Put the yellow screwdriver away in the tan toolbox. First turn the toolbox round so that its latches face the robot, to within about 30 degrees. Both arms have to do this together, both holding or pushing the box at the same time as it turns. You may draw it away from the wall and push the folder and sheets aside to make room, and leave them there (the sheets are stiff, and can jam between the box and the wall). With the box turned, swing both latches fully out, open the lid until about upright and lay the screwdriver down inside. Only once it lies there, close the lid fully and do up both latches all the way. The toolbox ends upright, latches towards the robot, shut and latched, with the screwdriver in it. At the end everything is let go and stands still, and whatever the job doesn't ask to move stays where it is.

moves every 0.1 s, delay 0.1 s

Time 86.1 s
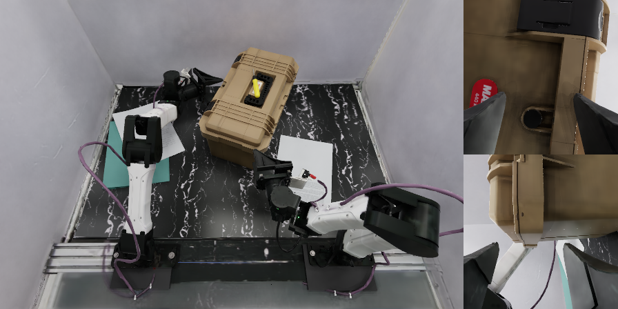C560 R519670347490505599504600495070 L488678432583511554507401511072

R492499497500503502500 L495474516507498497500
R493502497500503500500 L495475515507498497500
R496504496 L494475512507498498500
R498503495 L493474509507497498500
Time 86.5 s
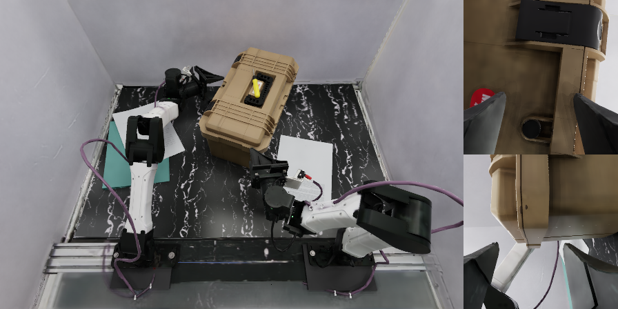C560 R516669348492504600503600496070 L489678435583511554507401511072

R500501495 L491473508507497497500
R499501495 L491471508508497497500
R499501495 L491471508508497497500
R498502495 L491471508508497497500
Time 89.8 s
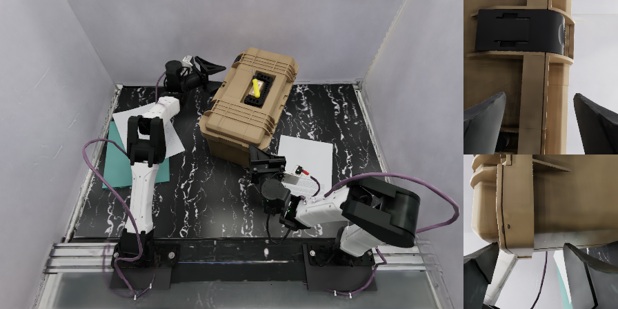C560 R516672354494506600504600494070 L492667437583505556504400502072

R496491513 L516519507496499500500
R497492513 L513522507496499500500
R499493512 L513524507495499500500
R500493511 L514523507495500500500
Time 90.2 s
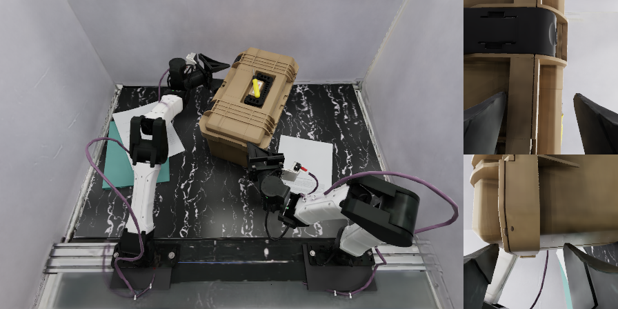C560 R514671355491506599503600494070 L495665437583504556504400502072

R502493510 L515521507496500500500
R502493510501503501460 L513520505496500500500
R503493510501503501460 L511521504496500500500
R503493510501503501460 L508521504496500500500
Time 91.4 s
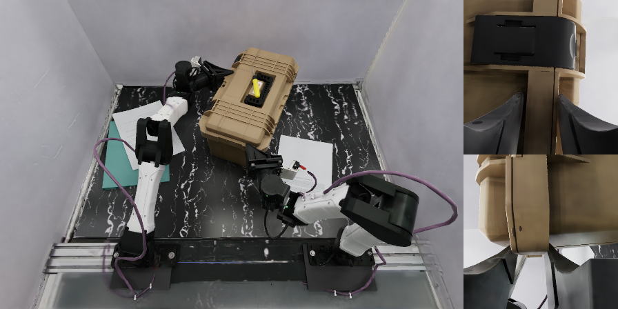C560 R513669355490505599500600496029 L498670440582505557504400504032

R504501508499503498490 L501505498498501501470
R504501508499503498490 L501505498498501501471
R505501508499503498490 L501505498498501501471
R504501508499503498490 L501505498
R504501508499503498490 L501505498
R504501508499503497490 L501505498
R504501508499503498490 L501505498
R504501508499503498490 L501505498
R505501508499503497490 L501505498
R505501508499503497490 L501505498
R505501508499503497490 L501505498
R504501508499503497490 L501505498
R504501508499503498490 L501504498
R504501508499503498490 L501504498
R504501508499503497490 L501503498
R504501508499503497490 L501503498
R504501508499503498490 L501503498
R505501508499503497490 L500503498
R504501508499503497490 L500503498
R505495507499502498490 L500497497
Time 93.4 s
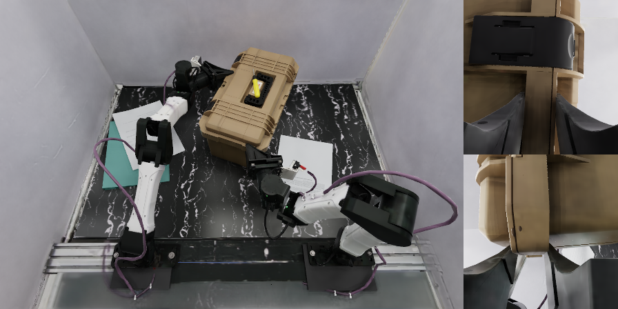C560 R513669355490505599500600495029 L498669440582505557504400504030

R506489507499502498490 L499491496
R508488506499501497490 L498490494
R509487505500500497490 L497489492
R511485503501500498490 L495487488
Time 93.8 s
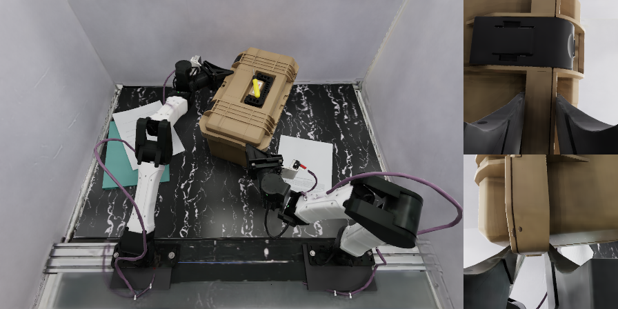C560 R513669355489506599500600494029 L498669440581506558505400503030

R514483502502499498490 L494485485498502498490
R517482500502498498490 L493483481498503498490
R519481500503497498490 L492482478499505497490
R521482499503497498490 L491482474499506497490
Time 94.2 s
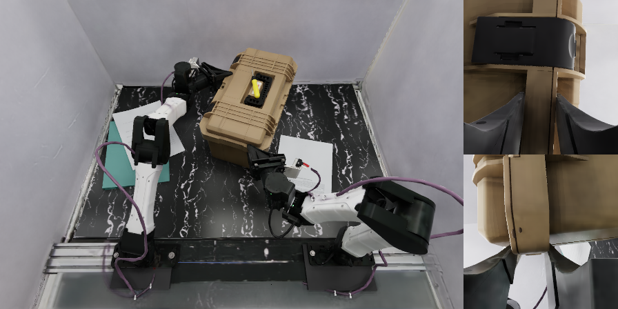C560 R515669354484509598502600491029 L497670438578508562507400505031

R522483499504496499490 L490481472500507497490
R523483499505496499490 L488481468501508497490
R525483499505495499490 L487481465502509497490
R527482499506494499490 L486481460503509496490
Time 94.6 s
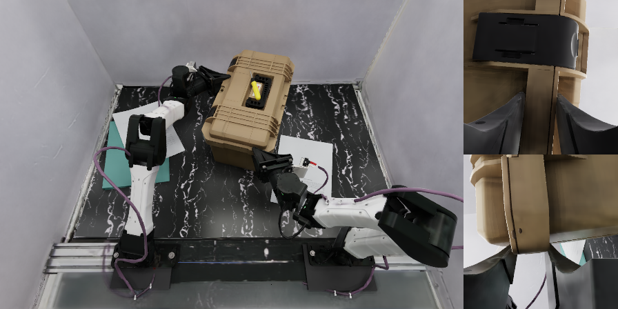C560 R519669351475511596502599489030 L495670433576510565507401508032

R529482499506494499490 L487481456503510496490
R532482499507493499490 L488481451503511496490
R534481499507493500490 L488481448503511497490
R536481500507493500490 L490481444504511496490
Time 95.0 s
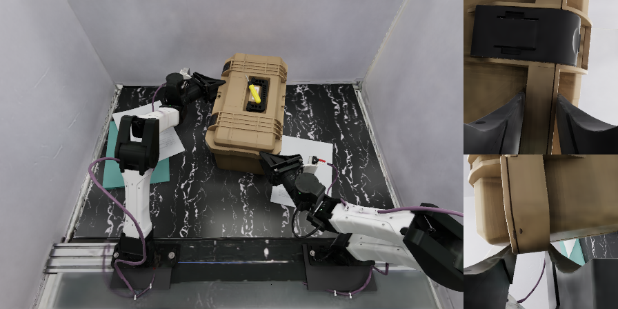C560 R524669348461513591504599488030 L490670425573511568507401508032

R536481501507493501490 L492480442504511496490
R535481502507493502490 L494480442504511496490
R534481503507493502490 L498480443504512496490
R533481504507494503490 L501480444504512496490
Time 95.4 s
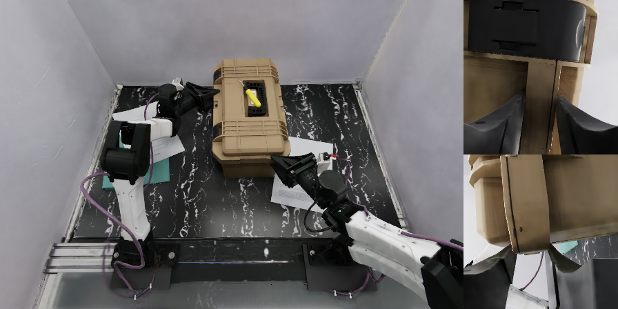C560 R533669345447513584506599488030 L485670413570512571507401510032

R531481503507494503490 L503480445505512496490
R530480504507494504490 L505480445506511497490
R529480504507493504490 L506480445506510497490
R529480505507493504490 L507479446506509496490
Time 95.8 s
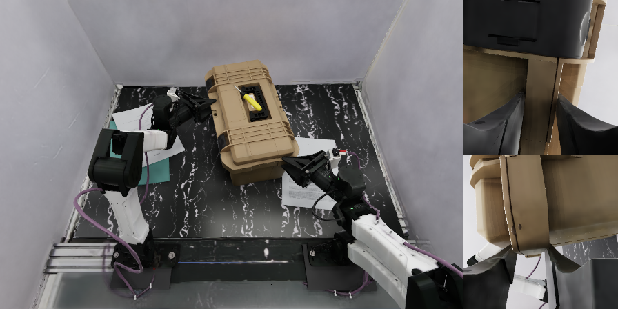C560 R541669343436513576506599488030 L482670401568513572506401512032

R527477506509493504490 L508479448507507496490
R525476507509493503490 L509479450507505496490
R525476508509493502490 L510478452507503497490
R524476510509494502490 L512478453507502497490
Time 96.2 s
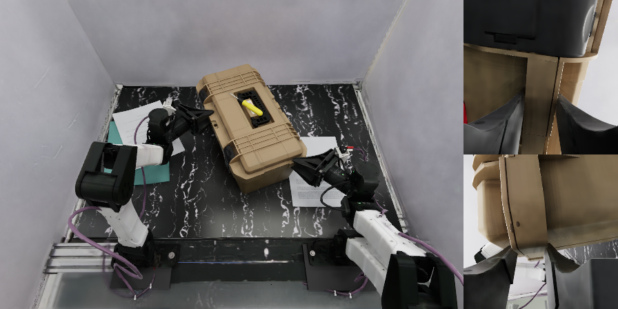C560 R548669342427511568504599488029 L480670389565514574506401512032

R524475512509495502490 L513478455508501496490
R522475514509497501490 L513478457508500496490
R522476516508499501490 L515477458508501495490
R522477518507502500490 L516477458507501495490
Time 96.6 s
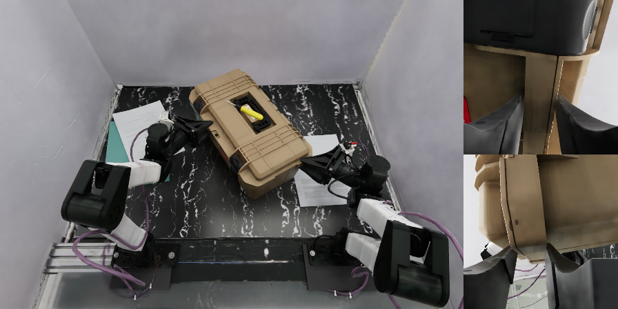C560 R553669342420509560503599488030 L480670377558514580508401512032

R522477521507503500490 L517477458507501495490
R521477523507504500490 L518477459507501495490
R521477525507505500490 L519477459507502494490
R520477527507506499490 L520477461507502494490
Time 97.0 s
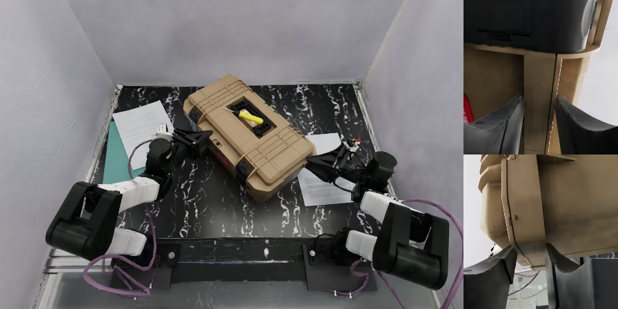C560 R558669343418508556501599489030 L480669367550515585508401512032

R520477530507506499490 L521477461506502494490
R519477533507507499490 L523477463506502494490
R518477535507506498490 L524477464506503494490
R516477536507506498490 L525477468506503494490
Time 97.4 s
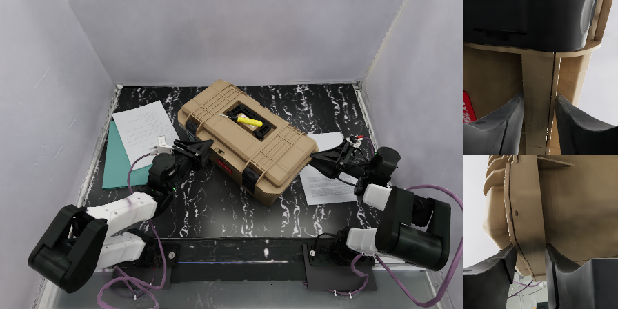C560 R561669347417506555501599489030 L481669358542515590509401512032

R514477537506506498490 L526477469507503493490
R512477538506506499490 L526477471507502493490
R510477539506505499490 L527476472507502494490
R508477539505505499490 L527476473507502494490
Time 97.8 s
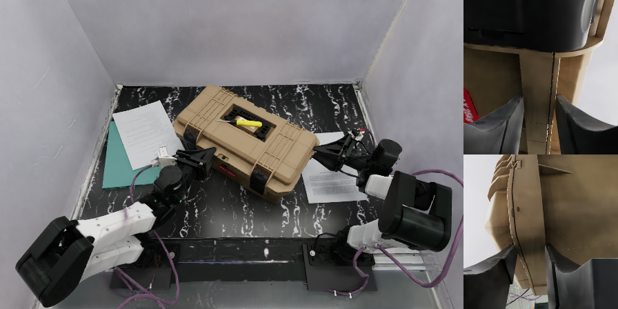C560 R564669353417506555501600491030 L483669351535514593508401512032

R506477540505505499490 L527476474507502494490
R504478541505505499490 L527476477507501494490
R501477542504504499490 L526476479508500494490
R499478544504504500490 L528475481507500494490
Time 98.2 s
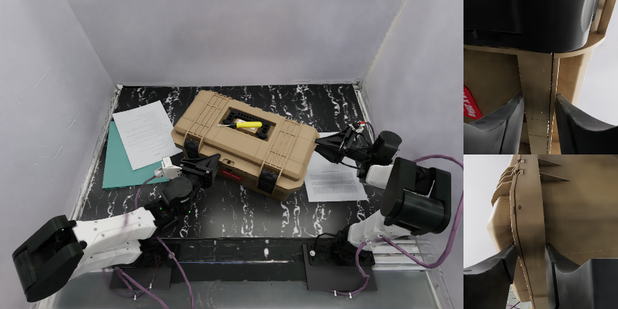C560 R566669361416506554502600492030 L487669345528514595509401512032

R497478545504504500490 L528475484507499494490
R496480546503504500490 L530477487506499494490
R495482547503505500490 L531478489506499494490
R493486548502505501490 L533482489506499494490
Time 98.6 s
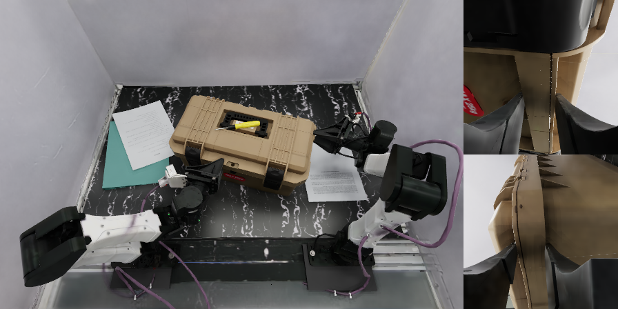C560 R566669369415506552503600493029 L490669342520512597509401510032

R491489546502505501490 L533485489505499494490
R492490539501506501490 L531485490505502494490
R491492535501506501490 L530487490504504494490
R491494533500507501490 L530488490503505494490
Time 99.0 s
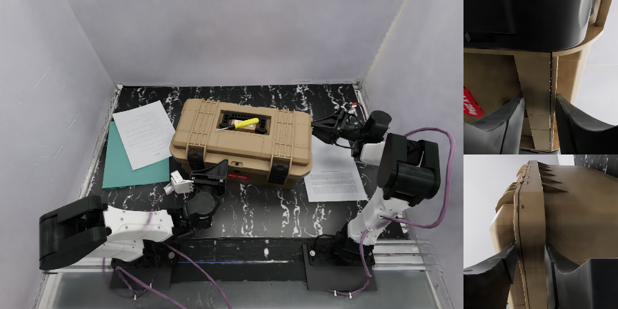C560 R565669377413505549503600495029 L492669341510508599507401508031

R490495533500506500490 L531490490502505495490
R490497532499507500490 L531491490502506495490
R490498529499508500490 L530491491502507495490
R490499528498508501490 L530492491501508495490
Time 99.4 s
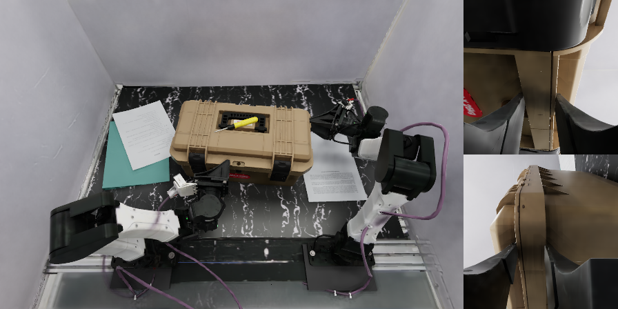C560 R564669381412504547503600497029 L494669340505507600506400506031

R490500528498508501490 L531493490501508496490
R489501528498507501490 L531494490501508496490
R489502527498508500490 L531495490501508496490
R490502524498508500490 L530495491501509496490
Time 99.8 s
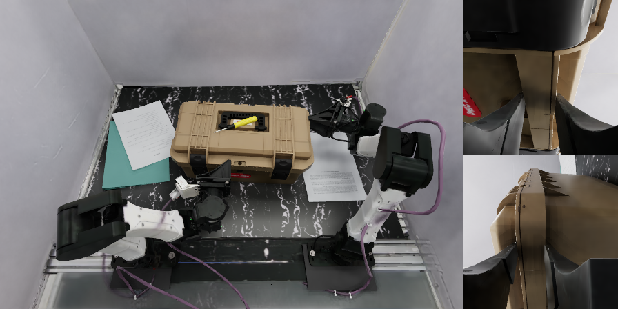C560 R563669384411503545503600498029 L495669340501505600505400505030

R491502522497509500490 L529495491500511497490
R491502521497509500490 L528495491500511497490
R491502520497509500490 L528495491500512497490
R491502520497509500490 L528495491500512497490
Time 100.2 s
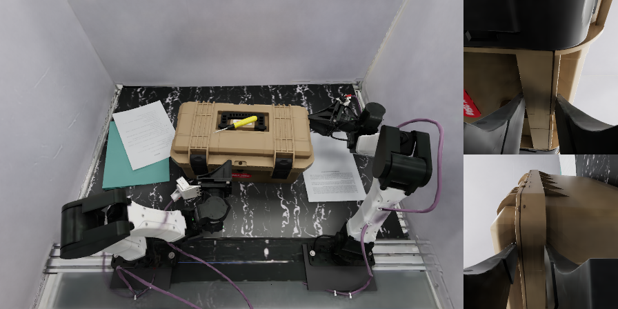C560 R563669384411503545503600498029 L495669340500505600504400505030

R491502520497509500490 L528495491500512497490
R491502520497509500490 L528495491500512497490
R491502520497509501490 L528495491500512497490
R496502510498504500540 L514497495499506499540
R500501500499500500540 L500500500499500500540
R506500497499500500540 L498498493500503503539
R510497491501497500507 L490484493504501498505
R517494486502497499500 L488476485507505500500
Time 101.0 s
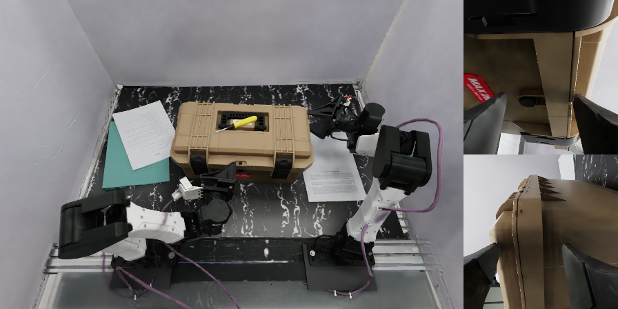C560 R564670385412504548502600496069 L497674337507509599516402508070

R524490482503497498500 L490472478509510504500
R518486483505496496470 L493466483511513503500
R509479484508495494470 L497456490512514501500
R497473488511493492478 L500454498512515500500
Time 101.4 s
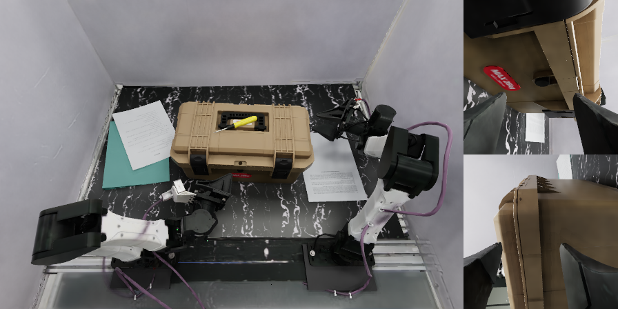C560 R571670383413505549503600495052 L493674330521508597534406501071

R491471491512493491500 L502456502512516502500
R488471493513493490500 L501461504511517505500
R485472493513493489500 L503465503511518507500
R483471493514493488500 L504467502511519509500
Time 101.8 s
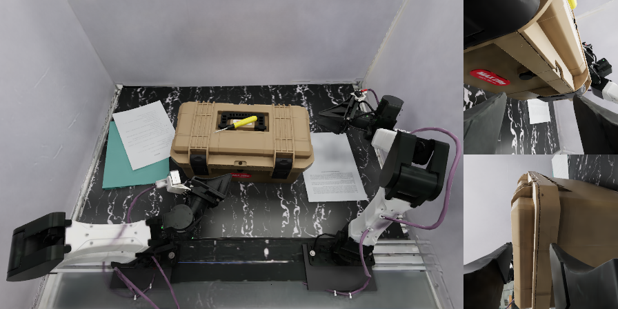C560 R572663383412508547512599505041 L492668328538504592543411486071

R479470492514492487500 L506467501511520509500
R477471490515492485500 L507463501511520508500
R476471487516491484500 L508455500512521506500
R475474483517491483500 L509448500513522505500
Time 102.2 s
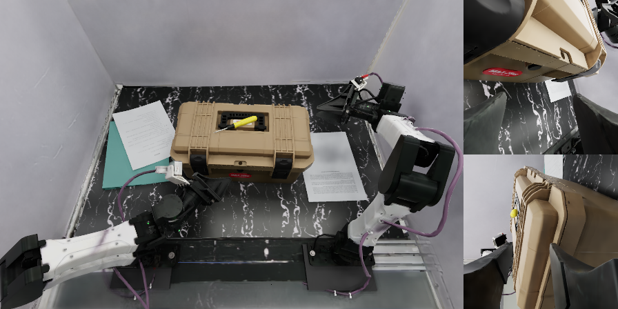C560 R568656383411514544524595519041 L491669328555511583556422473071

R474475480517490482500 L508446500514522505500
R473478476517489482500 L508446500514522505500
R473479475518488481500 L507446500515522505500
R473483472518487482500 L505447502516522505469
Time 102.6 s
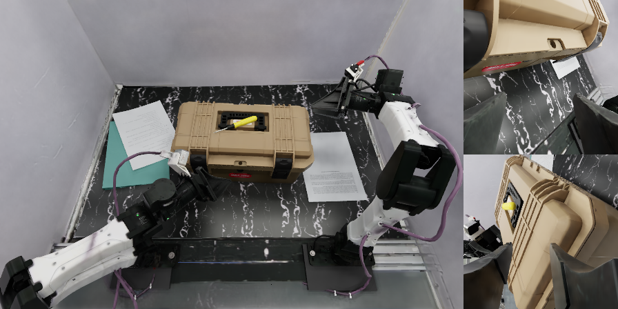C560 R562650381411523540537586535041 L491667327569519569561432458071

R474485470518487482500 L503448505517522505469
R474487468517486482500 L501451508518522505478
R475488467518485482500 L499456511518523506500
R476489466518484483500 L497458512519523507500
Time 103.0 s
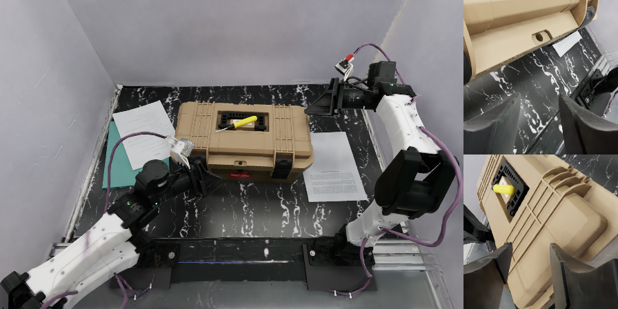C560 R556647375412533533546572551041 L490663326580527553558442442040

R476492465518483483500 L496458514520523507500
R477494464517483484500 L496459515521523507500
R478495464518482484500 L495462516522523508500
R479496464518482485500 L493465518522523509500
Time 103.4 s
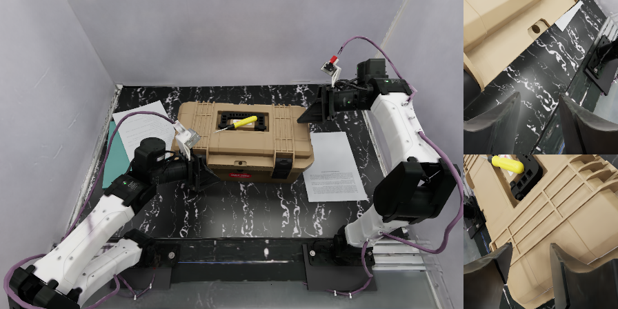C560 R550647367414543525548556567041 L488661328586537535550452428040

R480497463518482485500 L492468519522522510500
R482499463517481486500 L491472521522522510500
R483503462516481486500 L489476521521521511500
R485508461514480486500 L488478522521521512500
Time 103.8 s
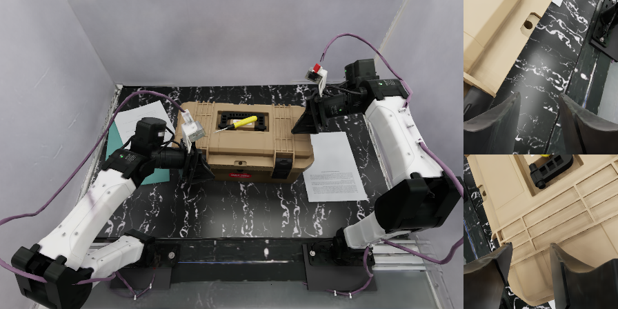C560 R544647358417552519542537583041 L485658329587546517535465413040

R485511460512480486500 L488480522521521512500
R486512460512479487500 L487483523520521513500
R488512462511480488500 L487485522519519512500
R493509469509485491500 L489487522517513509500
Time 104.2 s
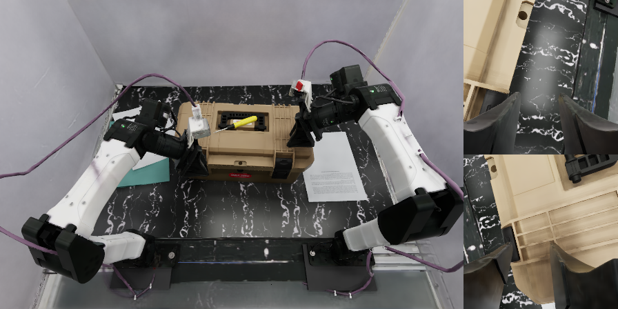C560 R539650349422561511529520593041 L482656331582557501517477404040

R494507473508487492500 L489489523516510508500
R495506476507488494500 L489490525516508508500
R494506477505489494500 L491489529516506507500
R494506478504489495500 L492491529515505507500
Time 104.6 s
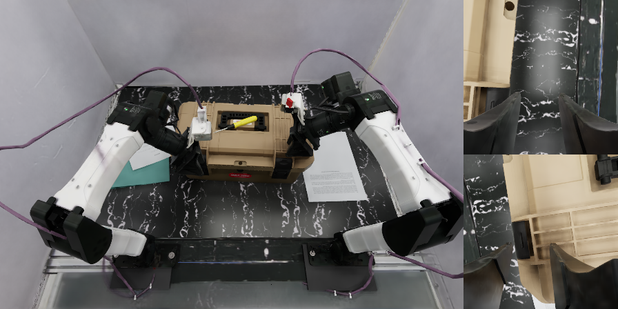C560 R538652343426567508519510598041 L479655330577563491503482402040

R495505481503491496500 L492492528514503505500
R496504481503492497500 L493491529514502505500
R495504481503492497500 L494491529514501504500
R495503480503492497500 L495491530514501505500
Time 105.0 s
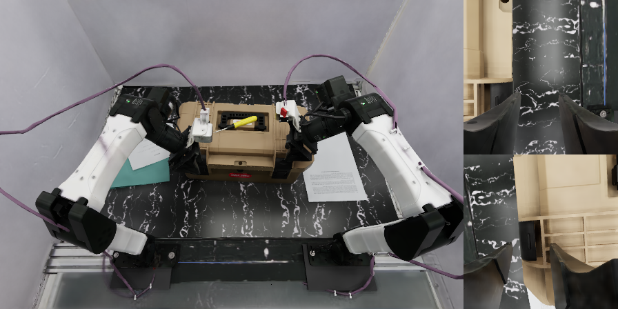C560 R537653340429570505513506599041 L478655331572568486495485401040

R495502482503493497500 L495491530514500504500
R497502485501495498500 L497492530513499503500
R498502488500496499500 L498492528512497501500
R499502489499497500500 L499492528512496500500
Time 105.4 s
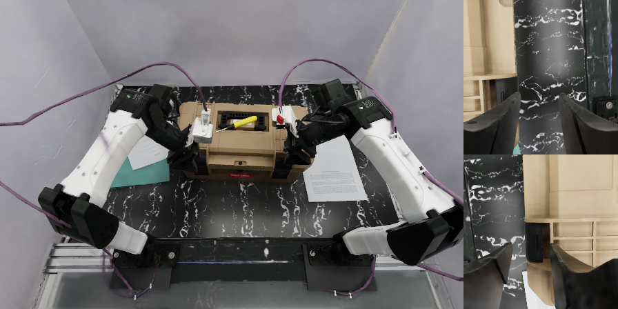C560 R536654338431572505509502600041 L476655332569571485491488401040

R498501489499497501500 L500491528511496500500
R498501489499497501500 L501491529511496500500
R498500490499497501500 L501492526510496499500
R497499493 L501495521508496499500
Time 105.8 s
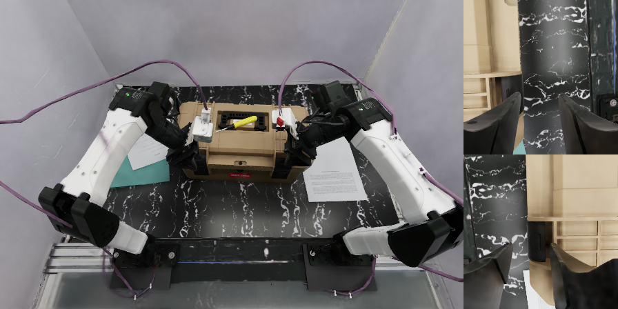C560 R536654337432573504508502600041 L476654334568572488491491401040

R498499496 L501498516506497499500
R498500498 L501498512504497499500
R498499498 L501498508503498499500
R498499499 L502498504
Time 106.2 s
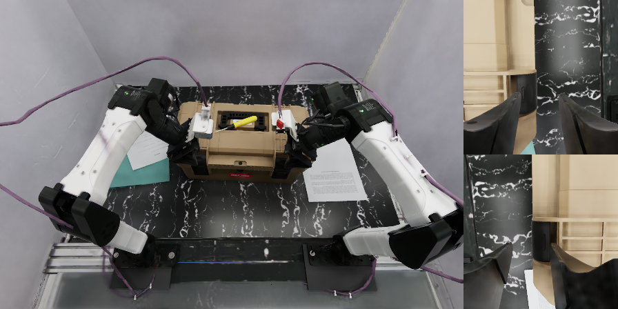C560 R536654336432573503506502600041 L476653337569572493493496400040

R498499499 L501498502
hold
hold
hold
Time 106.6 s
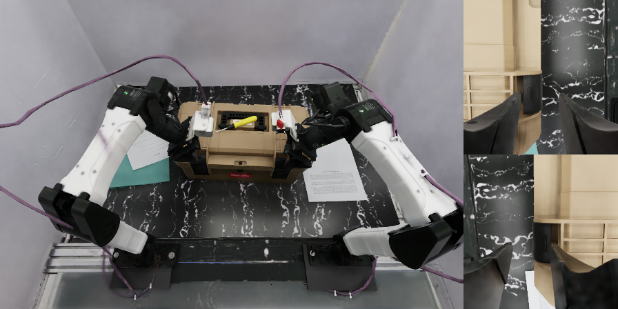C560 R536654335431572502506503600041 L476653339569572495494498400040

L500501498
L500501498
L500501498
L500501498
L500501498
L500501498
hold
L500501498
L500501498
hold
R497506505 L500507500
R495513509 L500514502500500499500
R495518509 L500519503
R496520510 L501519504
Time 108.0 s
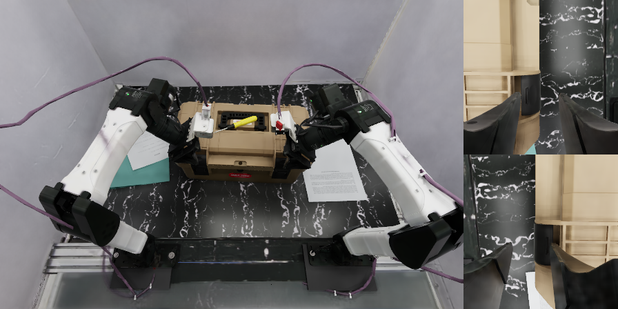C560 R535656335431572501505504600041 L476655338569572493494496400040

R497518509 L501514505503501498500
R497515509503501501500 L502513505504501498500
R498514507 L502515505
R498509507503501501500 L502517505
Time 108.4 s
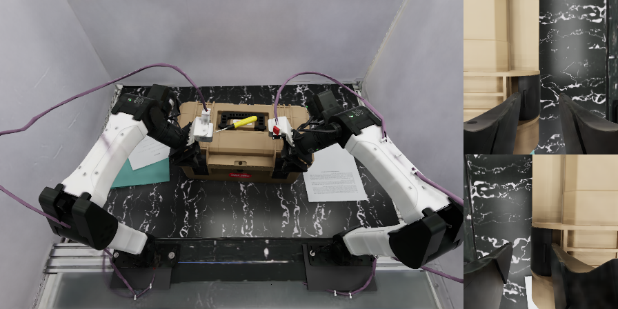C560 R535662335431572500505505600041 L476658338570571494495497400040

R499507509504501500500 L501518505
R499507509503501499500 L500518505
R499505503503501499500 L499516500
R499503498503501499500 L499515494498501503500
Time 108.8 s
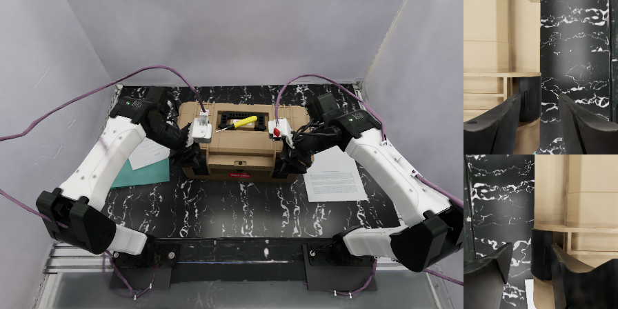C560 R534662335430571500505504600041 L476658338572570496495500400040

R499503489503501499500 L498515484498501503500
R500502480502502498500 L497516474497500503500
R500505472 L497519464496501504500
R501509469500503498500 L496522457494500504500
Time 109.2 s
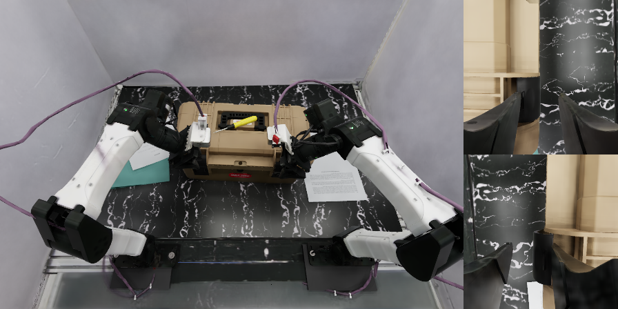C560 R533663330430571501503502600041 L476659336573569499494505400040

R501514472500503498500 L496525459493500505500
R501516477500504498500 L497520468497499503500
R501512488500505498500 L499511482
R501512493500505499500 L501511488
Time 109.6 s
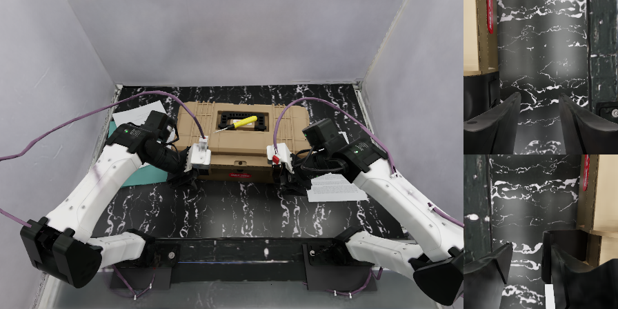C560 R533667320430572500502502600041 L475666322570571493494496400040

R501511495500505499500 L502510492
R501513494501504499500 L502513492
R501509497501503498500 L502508495
R501507499501503499500 L502506498
